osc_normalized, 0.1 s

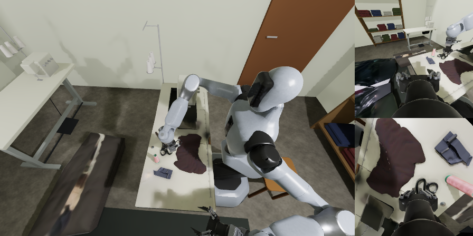R 464 -11 71, -3 -18 -98, 85 52 -12, 13. L 294 448 286, 74 -30 -60, -37 -93 1, 90. Camera 378 507 1152, 4 -60 -80, -100 -7 0

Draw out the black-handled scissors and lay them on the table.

[0.000, 0.000, 0.000, 0.000, 0.000, 0.000, 1.00, 0.000, 0.000, 0.000, 0.000, 0.000, 0.000, -1.00]
